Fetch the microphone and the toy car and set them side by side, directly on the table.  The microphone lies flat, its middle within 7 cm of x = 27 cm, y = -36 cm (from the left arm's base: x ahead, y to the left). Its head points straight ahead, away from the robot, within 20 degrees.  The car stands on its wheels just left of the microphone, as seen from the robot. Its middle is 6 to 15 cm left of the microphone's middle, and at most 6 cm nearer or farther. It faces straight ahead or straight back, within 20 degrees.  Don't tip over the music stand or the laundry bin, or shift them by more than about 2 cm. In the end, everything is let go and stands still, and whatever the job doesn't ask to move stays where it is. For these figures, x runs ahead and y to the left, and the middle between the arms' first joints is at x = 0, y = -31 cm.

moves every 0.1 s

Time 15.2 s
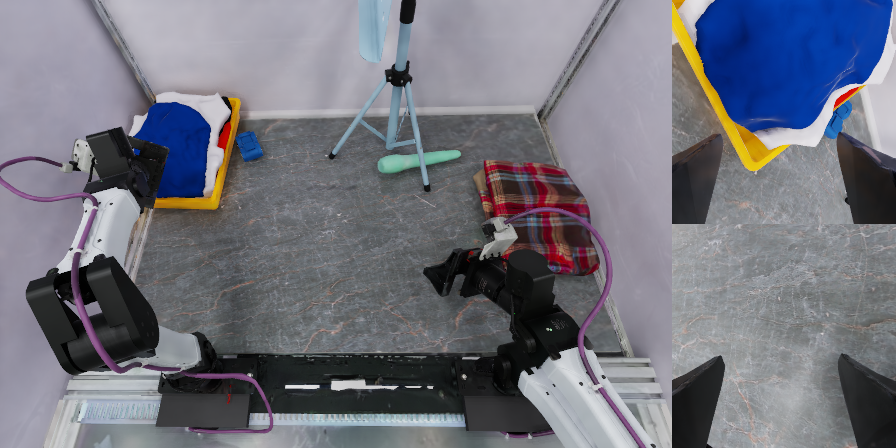C560 R548684330451542576585542531085 L392666382462561569538442572084

R497500511500498498485 L506502502500501501491
R494500523500497496485 L512503505499501501491
R490498535501492490490 L520505508498503503493
R487486543506487486500 L524506510497504505500
R485470549514483483500 L525508511496505508500
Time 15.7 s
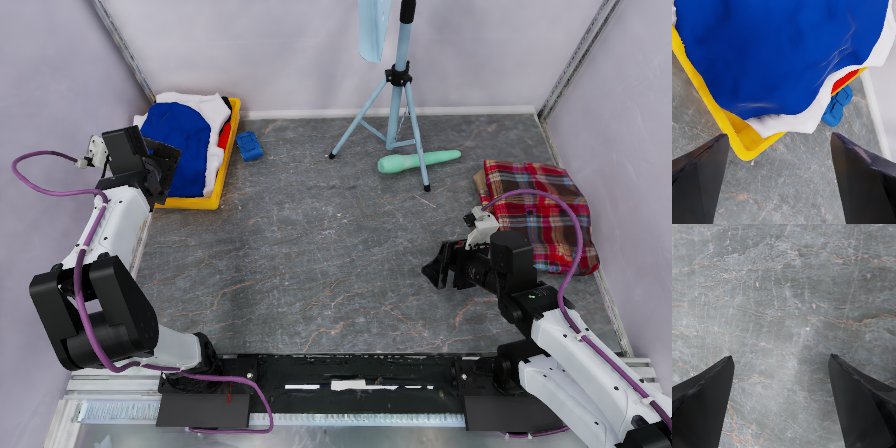C560 R547692335454559566588536530070 L400668384465562570542444571075

R485465549517480482500 L523508511495506511500
R485469544516478481500 L522507511495507513500
R487477541512479479500 L521505512495508514500
R488483537509479478500 L519502513495508515500
R489486533507479477500 L518499514496509515500
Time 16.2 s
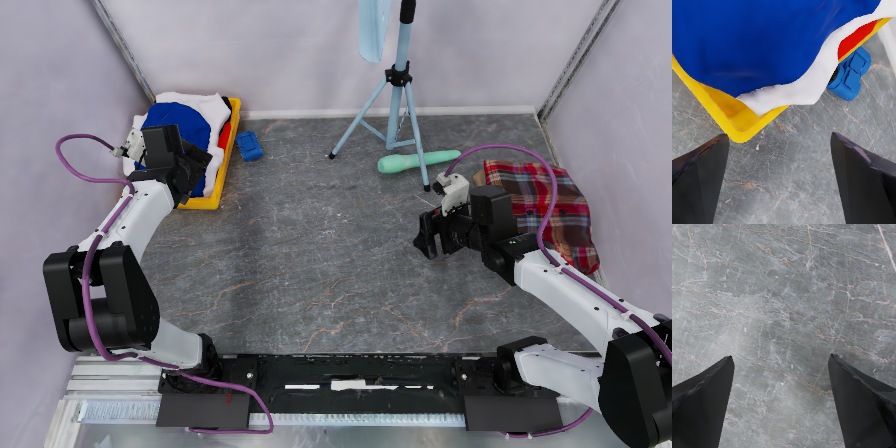C560 R543686351452563561583512554070 L412674387468566568557456569075

R491488532506480476500 L517495516497509515500
R493490531505480475500 L516491518498509515500
R493491530504480475500 L517489519498509515500
R494492529503481475500 L517491518498509515500
R495492528503481475500 L518493517497509515500
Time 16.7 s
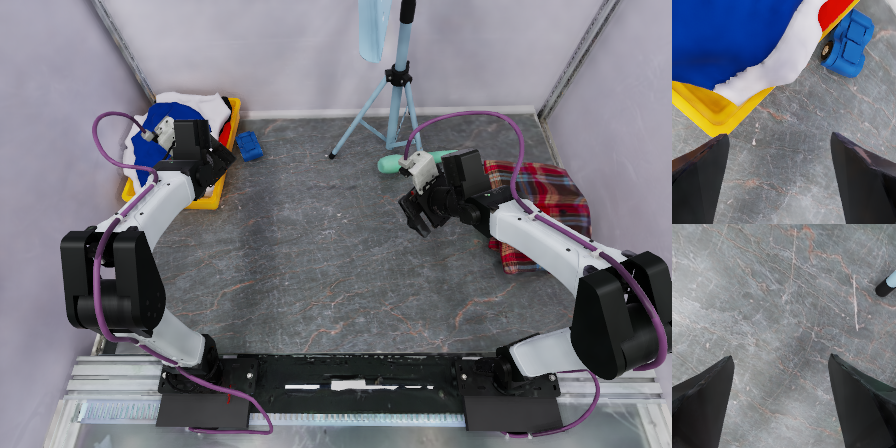C560 R539684364458574552569488572070 L421677391469566569571469563075

R495492528503481475500 L517495515496509515500
R495492527502481474500 L518494516496509515500
R495492527502481474500 L518494515496510515500
R496492527501481474500 L518495515496510515500
R497493526501481474500 L517496515496510515500
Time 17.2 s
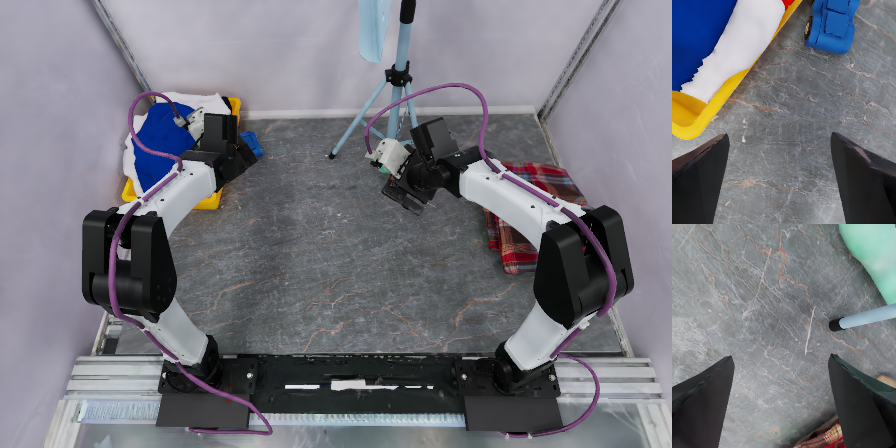C560 R536683375469583546548472583070 L430679395470566569582482554075

R498494526501481474500 L517496516496509515500
R498494525501481474500 L517497516496509515500
R498495525500481474500 L518498518496509515500
R498494525500481473500 L518501519496510515500
R498495525500481473500 L515503521496509514500
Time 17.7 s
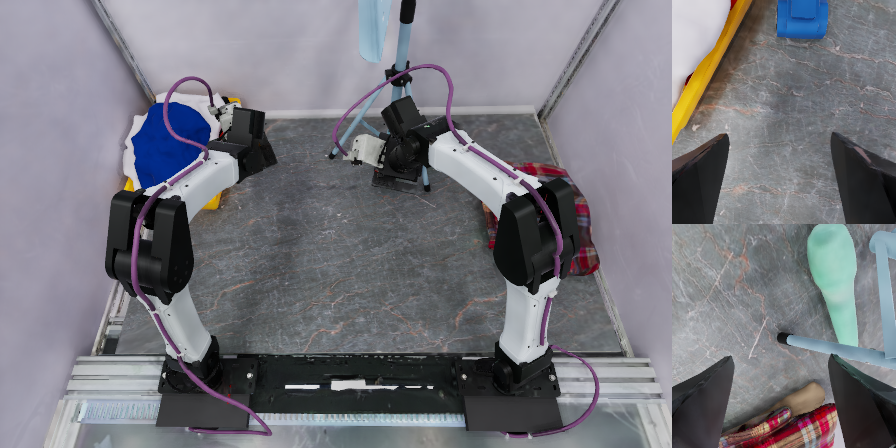C560 R533682389485590542516461591070 L440684400471567568591499541075

R499497524500481473500 L513504522497509514500
R500500523500483475500 L507503521498506511500
R501501521499485479500 L502500519500504509500
R502501518499488482500 L499497517501502507500
R502499514499490486500 L498493515502501506500
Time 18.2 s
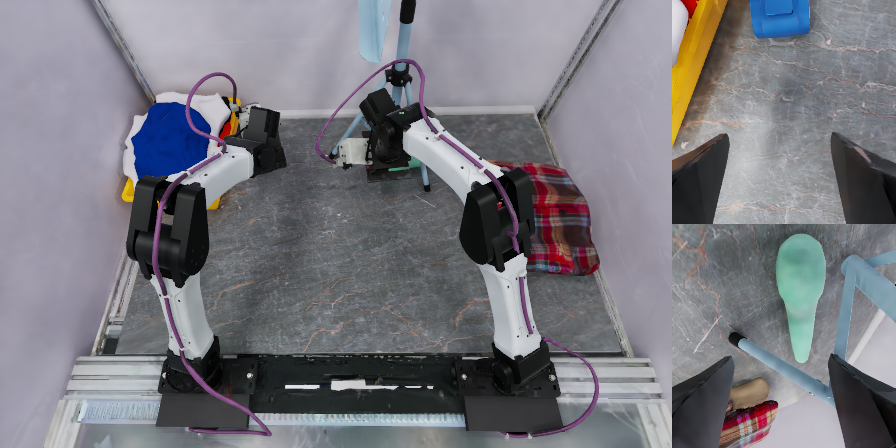C560 R531685399499592540490460591070 L443690404470569566594509533075

R502500509500493490500 L498491515504500504500
R501500506500495493500 L497490513504500503500
R501501505500497495500 L497490513504499503500
R500501506500498496500 L497490514504499503500
R499502506500498497500 L498491515505499502500
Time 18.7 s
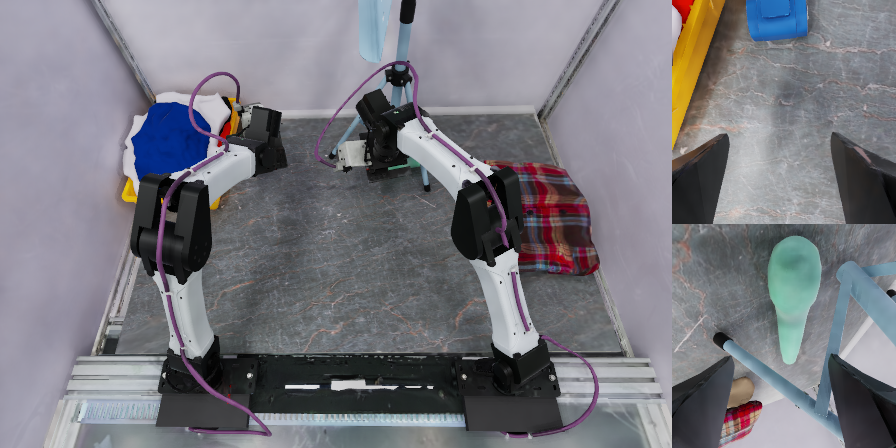C560 R531687402503592540483461591070 L443691405470569566594511532075

R500501506500498497500 L497490514505499502500
R500500505 L497489514505499502500
R500497504 L498488514505499502500
R501495502 L499488513505499502500
R502494501 L499487513506499502500
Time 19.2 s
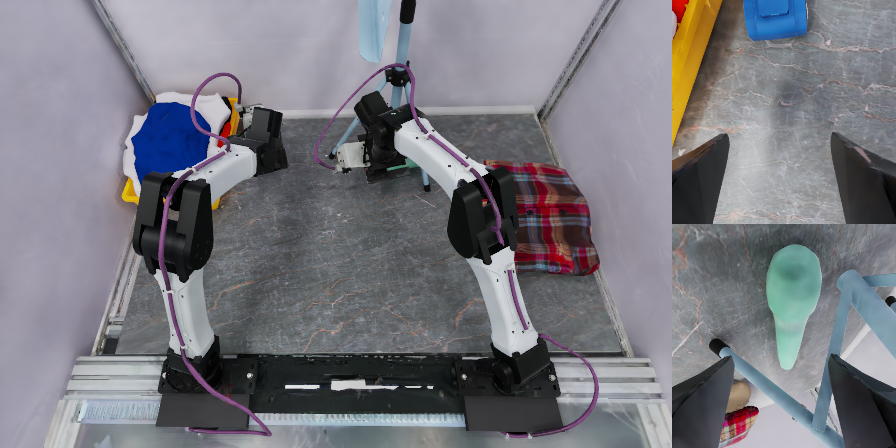C560 R531689403503592539481462591070 L443692406470569565594512531075

R502493501 L498486513506499502500
R502493501 L498485513506499502500
R502493501 L498487512505499501500
R501494501 L499490508504499501500
R501496500 L499496504
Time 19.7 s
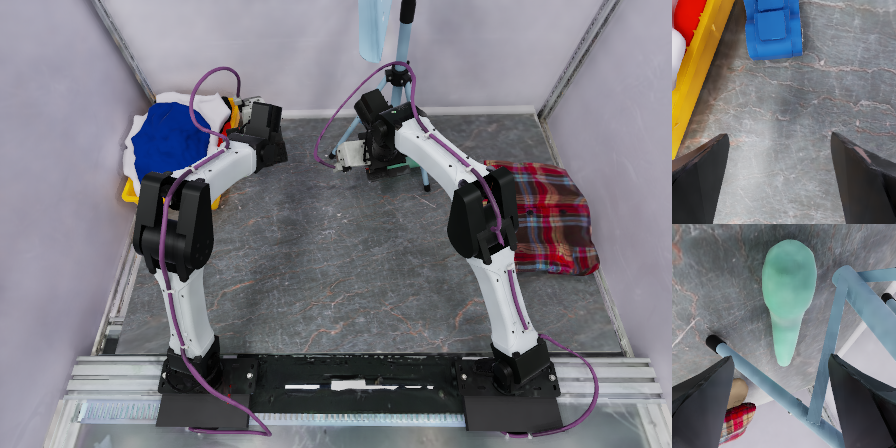C560 R531688404504592540481461590070 L443688409469565569594511532075

hold
L499502499
hold
hold
hold
R498507506 L496507507500499499500
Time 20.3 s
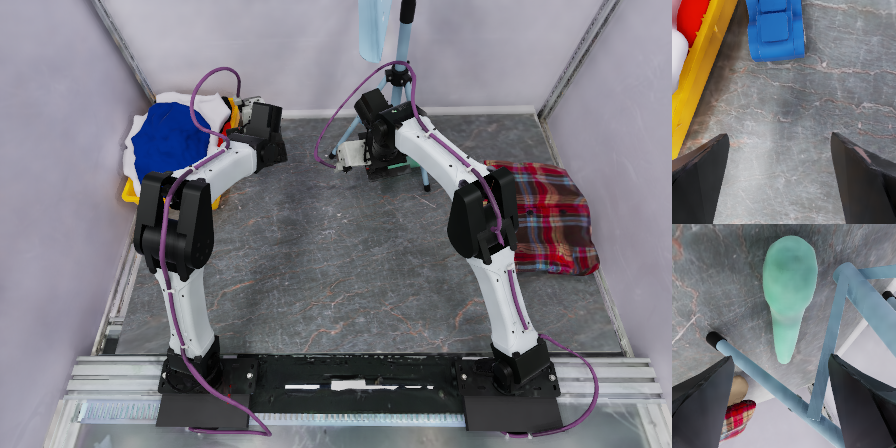C560 R531688404505592540480462590070 L443689409468565569594511533075

R497514510 L492514514
R497522514499500500500 L487521522500497499500
R498527515 L483525526500497498500
R498525515 L482524528501497498500
R499521513 L484522529502499497500
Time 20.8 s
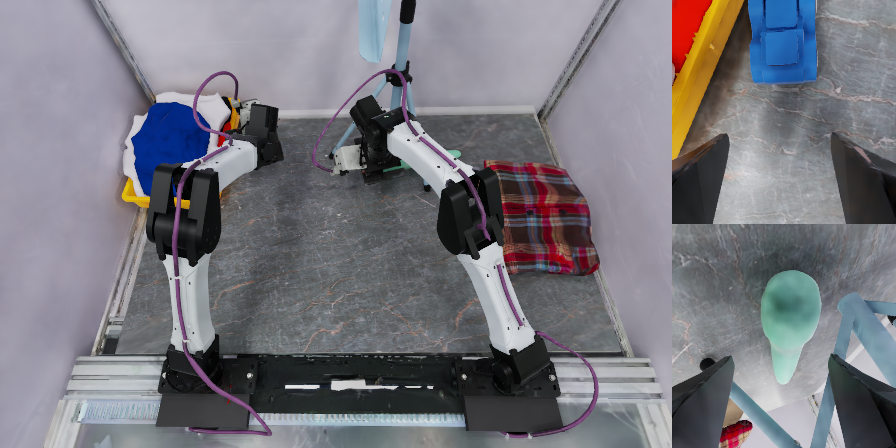C560 R530697407506593537479465591070 L438698417464566567592513537075

R501516513 L488518528502500497500
R501513515502500502500 L492516526502502497500
R501507514502501503500 L496510518501502497500
R501508513502501503500 L497509515501502497500
R501508511502501503500 L497508513501502497500
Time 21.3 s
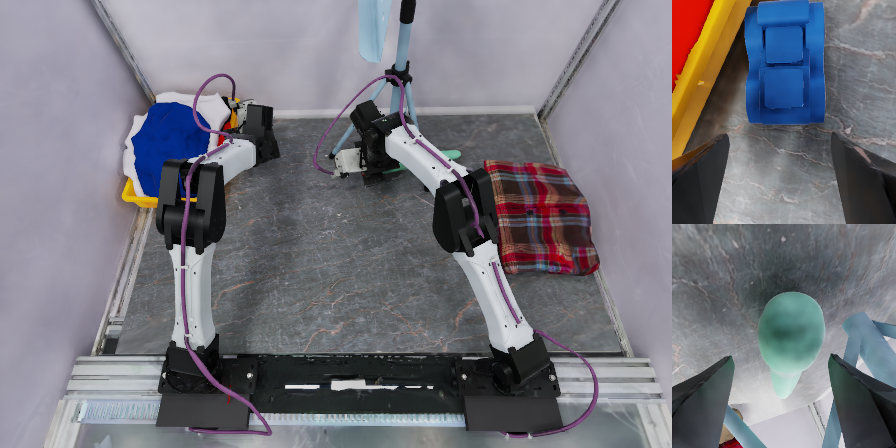C560 R530702410506593537479465591070 L434704424464565567592512538075

R500508510502500502500 L497507514501502497500
R500508510502500502500 L496509512500502498500
R500507509502500502500 L496508510500502498500
R500506509502500503500 L497507509500502498500
R500503509502500503500 L498505508500502497500
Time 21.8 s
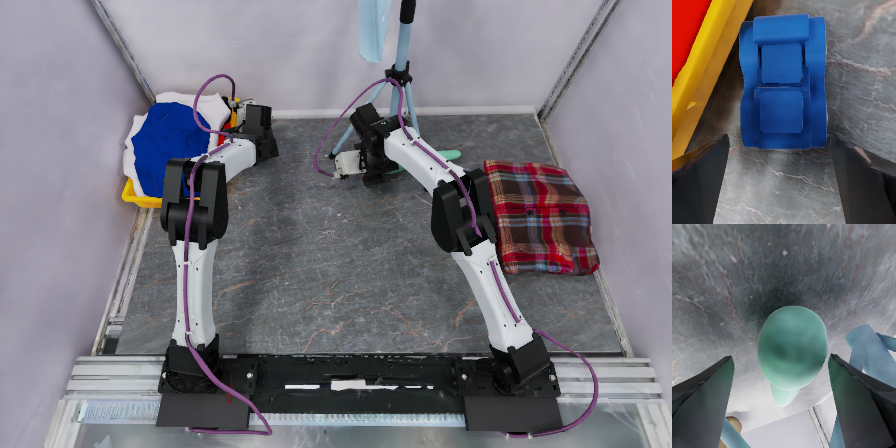C560 R530705411506593537479465591070 L433707428464565567592512538075

R501505509502501503493 L498505508500502497500
R501507509501501503493 L497505508500502497500
R500507508501501503494 L498505507500502497500
R500504507502500503500 L499504505500502497500
R500501505501500503500 L500503504
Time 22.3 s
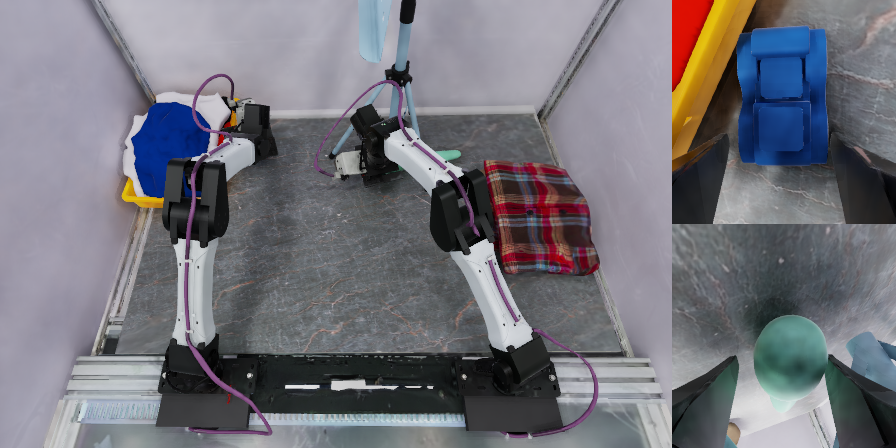C560 R530707412507593537479465591064 L432708430464565567592511538075

R500500505502500503500 L501502502
R500500503 L501502502
R501500503 L500502502
R501500502 L500502502
R501499501 L500502502
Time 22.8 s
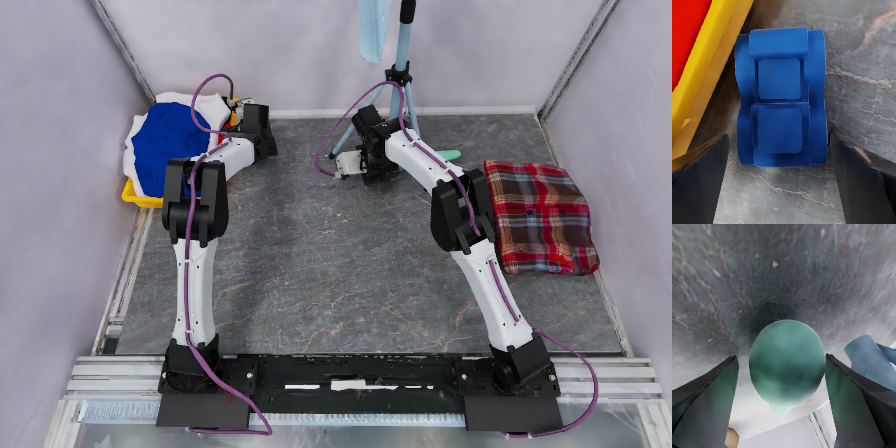C560 R530708413506592538479464591064 L432708430466565568592510537075

R500496501 L500502501
R499495500
R499494500
R499493500
R499493500
R499494500
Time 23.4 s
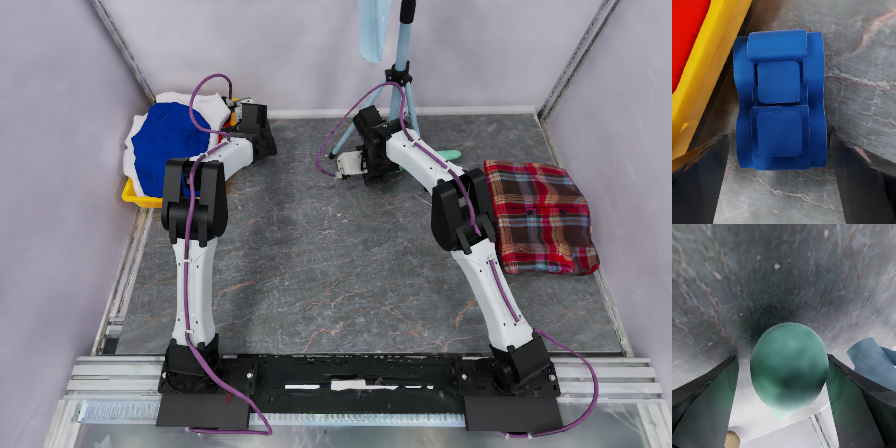C560 R531709413505592538480464591064 L432708430467566568593509536075

R499494501501500500460 L500501499500500501460
R499494501501500500460 L500501499500500501460
R499496500500500500460 L500501499500500501460
R499497500500500500460 L500501499499499501460
R499497500500500500460 L500501499499499500460
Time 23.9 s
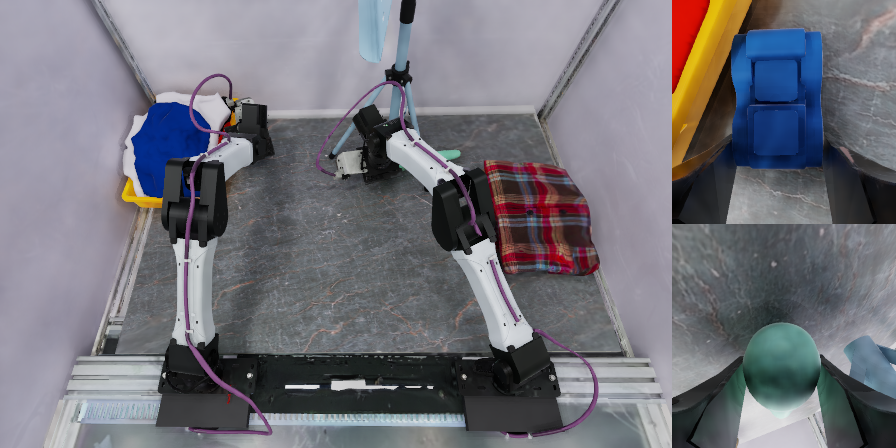C560 R531708413505592538479463591050 L432709431467565568593509536059

R499497500500500500460 L500501499499499500460
R492492494
R484487489 L500501498
R474483484 L500501498
R464478480502500501490 L500501498
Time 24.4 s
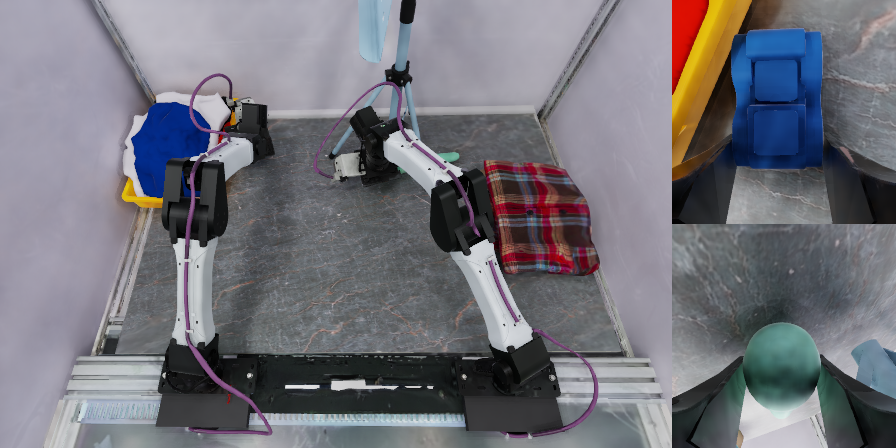C560 R529708411505593536479466592050 L432709431467565568593509536059

R456475480504499502490 L500501498
R455477482505498502490 L499501498
R457479486506499502490 L499501498
R459480489507499502490 L499501498
R461480489508501503490 L499501498
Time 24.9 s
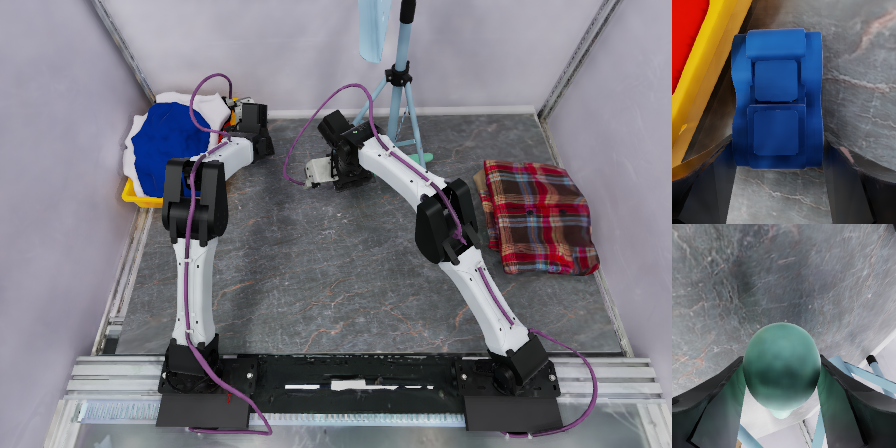C560 R508700403497592539474461589050 L432709431467566568593509536059

R463487486506503503490 L499501498
R476495488504504501490 L499501498
R478494486504510503490 L499501498
R480499481503516504490 L499501498
R489500476501523505490
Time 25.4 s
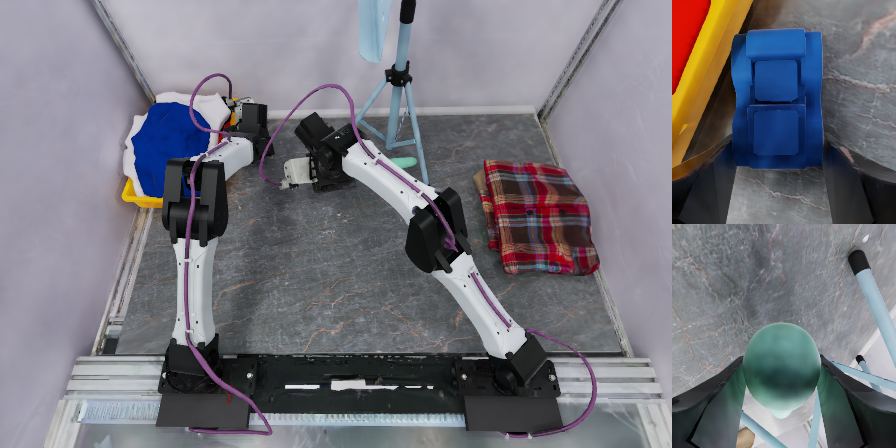C560 R497693396493590543482456588050 L432709431467566568593509537059

R496501472499527505490
R509504471496529503490
R520500472495531502490
R526496475495532502490 L503497497
R526493476495532502490 L507494495
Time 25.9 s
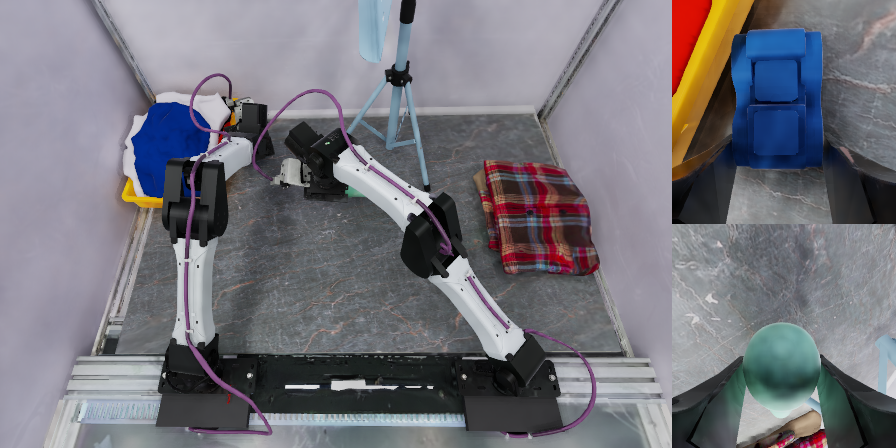C560 R497694385500593538512463592050 L432709431467566568592509537059

R527491476494532502490 L511485492
R527491476494531502490 L514477488
R526492478493531503490 L519464483
R526494479493531503490 L523453481
R526498479491531503490 L526447476503503498490
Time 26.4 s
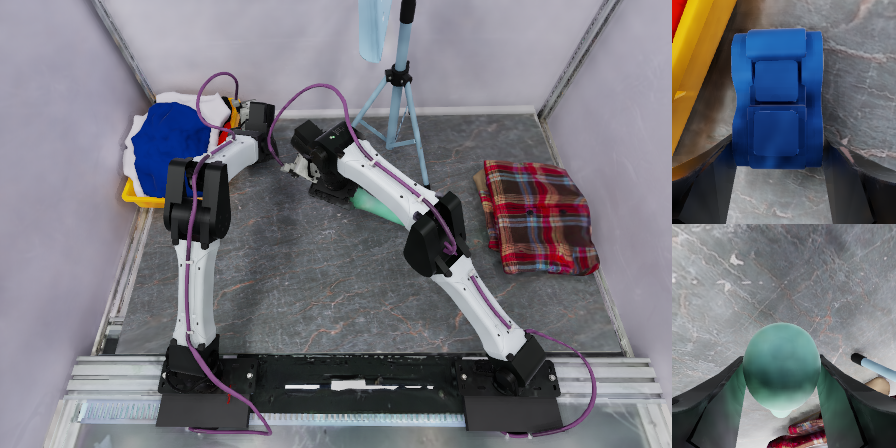C560 R504692377507596528543472586050 L436706425465569563592513536059

R524501479491531503490 L527444474506503498490
R520503480490529503490 L527449470508504497490
R518504480491528503490 L528454470509504497490
R515505483492523502490 L524463476509504496490
R514506484492522502490 L525466478509504496490
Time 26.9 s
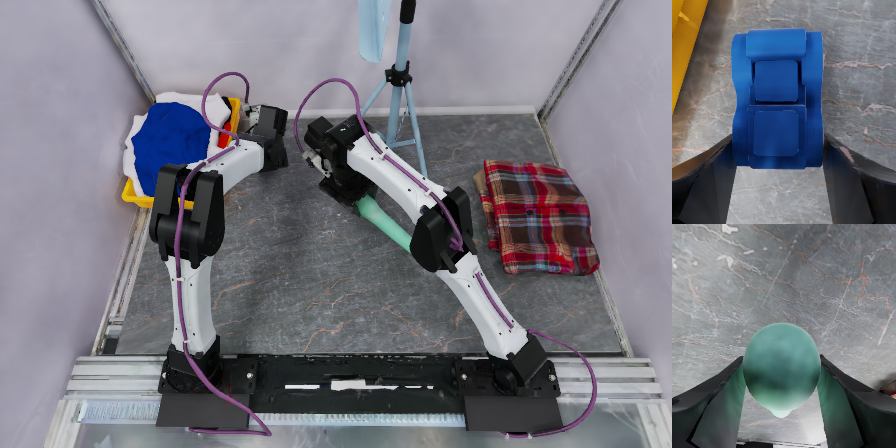C560 R509693373509598518567481572050 L444698411468571563594515531059

R513505485491522502490 L526467478510504495490
R512505486492520501490 L523468482511503495490
R512507486491521501490 L526466480512504494490
R512508486491522501490 L527466481513505493490
R511508486491520500490 L524469484513504494490
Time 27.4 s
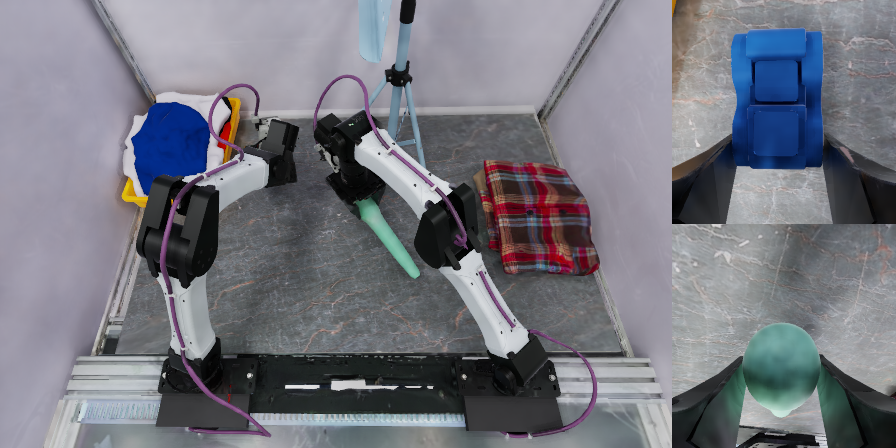C560 R511694370507599509583489554050 L452696397473572564596514524059

R512512484490521500490 L526470481512504494490
R513512484489521500490 L528471480512504493490
R512513485490519500490 L525474482511504493490
R510511488491521501490 L526475479511504493490
R508510489491522501490 L527476479511504493490
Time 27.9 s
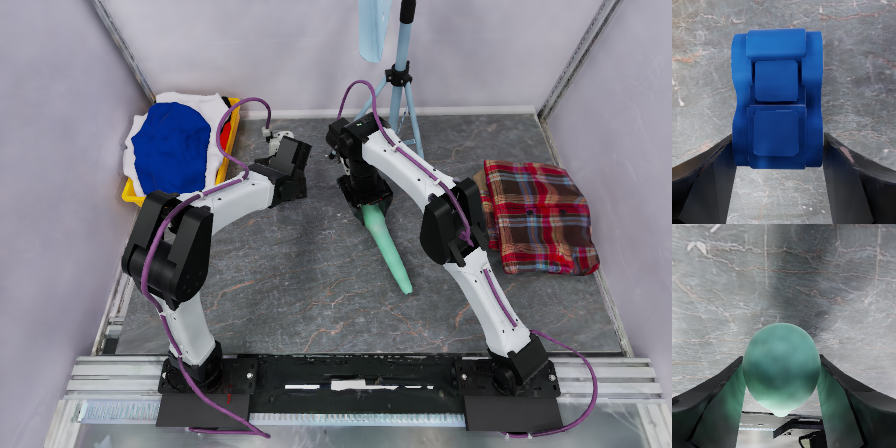C560 R514698367507600499592494538050 L459694387478571567598513518059

R506507490493520501490 L524478481511503493490
R506507489493521502490 L527479478510504493490
R507508486493522502490 L527480477510504492490
R506506487493520502490 L524482480510503492490
R504511491494519501490 L526484477509503492490
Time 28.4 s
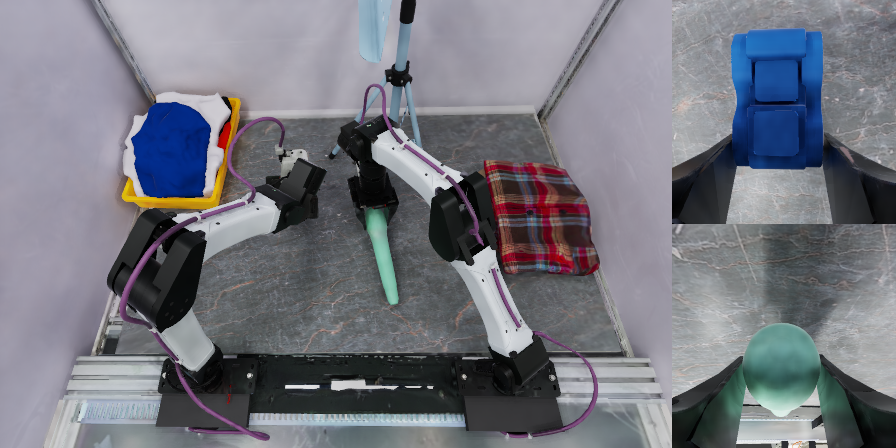C560 R516700364503600491599498515050 L467693373485571569599511510059

R502518495495517501490 L527486477509503492490
R502521494494514500490 L524487480509502492490
R502521494495511500490 L525491477509503492490
R501519496496508500490 L526494477509503492490
R501519495496506499490 L523494481508502492490
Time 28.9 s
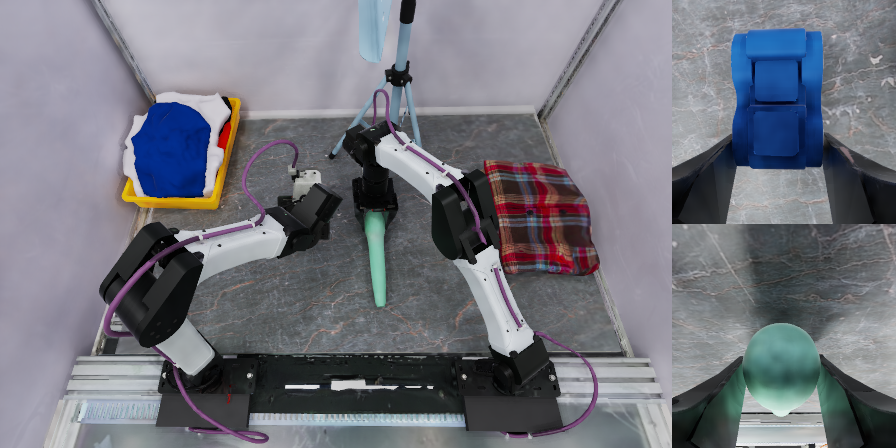C560 R516704364501600490600499503050 L474695362489570571599510505059

R502517494495505499490 L526497479508503491490
R503517494495504499490 L526498479508502490490
R504517492495504499490 L523498481508502491490
R505517491494503498518 L527499479507502491490
R506515491494503498518 L528500479507501490490
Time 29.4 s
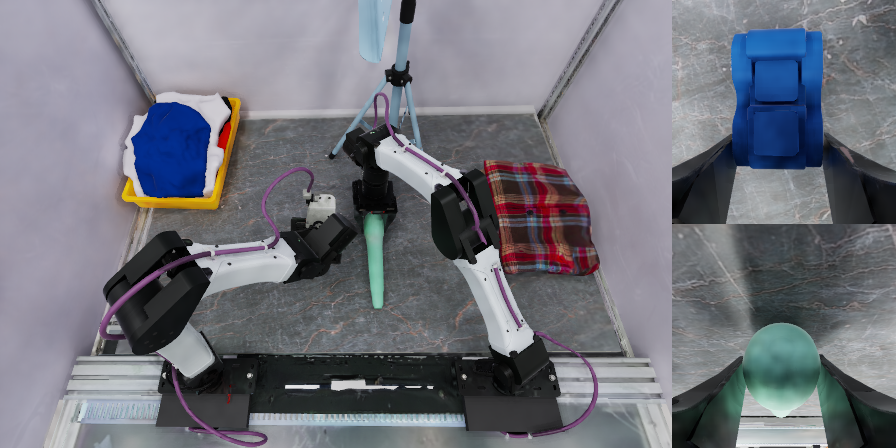C560 R516707364500599490600500501057 L482700350495570572600509498059

R505511494496503498517 L525499482507500490490
R506501496496503498500 L523505481506500492490
R506491497496503498500 L520510483506498493490
R511477498496502498500 L517512488505497493490
R514465500497502498500 L513514491504497494490
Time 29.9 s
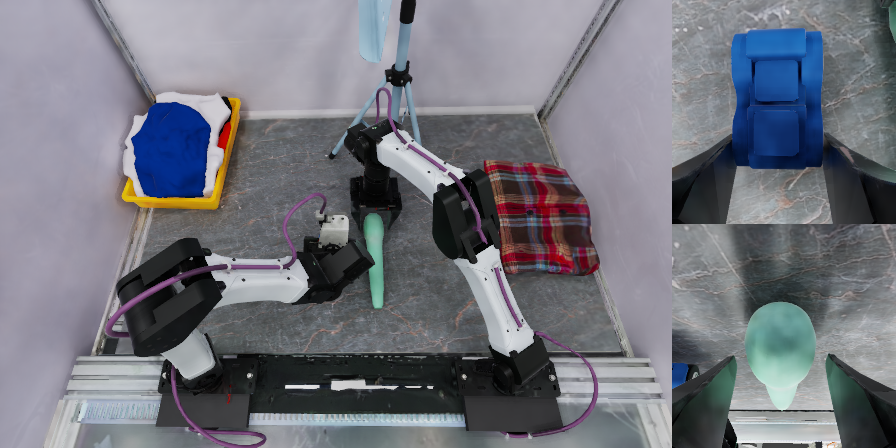C560 R516702365499599490600501500066 L489705341500568573600506495059

R517463498496501498500 L508511496504497494490
R529468492495501497500 L507507500504497494490
R539473487495500497500 L507506501504498495490
R546477484495499497500 L508506501504499495490
R550483484496498497500 L507506501504499495490
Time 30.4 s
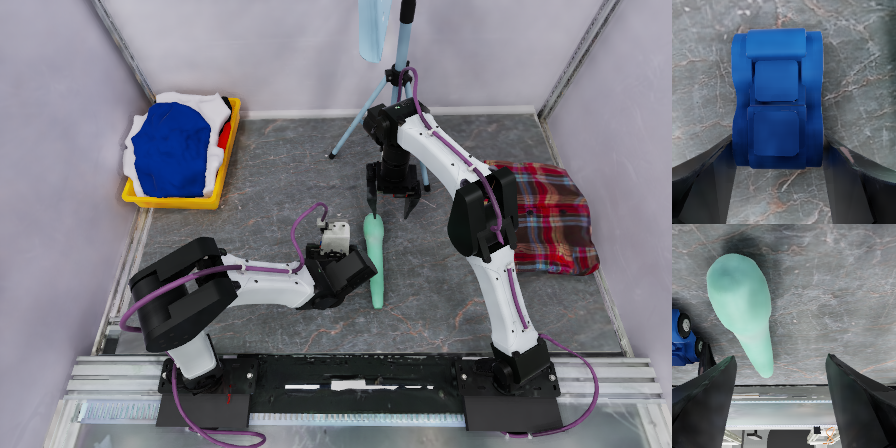C560 R526690364499599489600501496066 L490708340499567574600505497059

R549490487497497498500 L506505502504499495490
R544498487497497498500 L505506501502500496490
R543504490497496499500 L505506500501500496525
R543507493499496499500 L504506499500500496525
R531507496499496499500 L503498489500500497524
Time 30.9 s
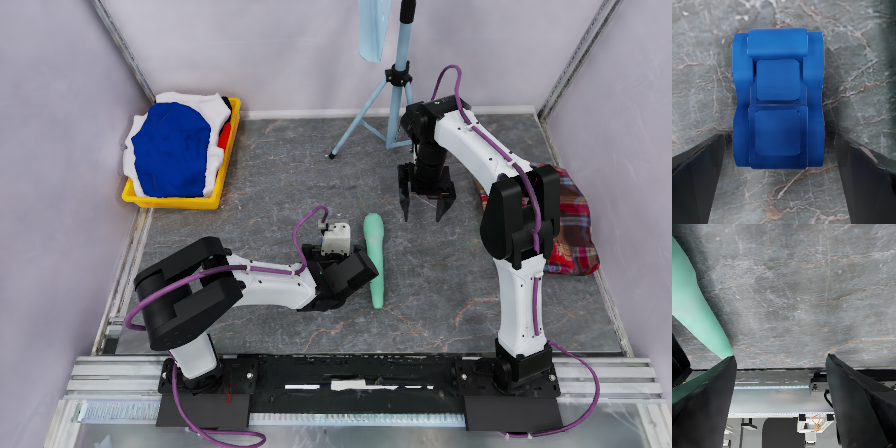C560 R543686359499599485600500495066 L490709340499566576600504498082

R519506499500496499500 L503489480500500496500
R507506501500496499500 L502483473500501497500
R503507499500496498500 L500478472
R502507498499497498500 L498476479501499497500
R502506497499497498500 L497479485502498497500
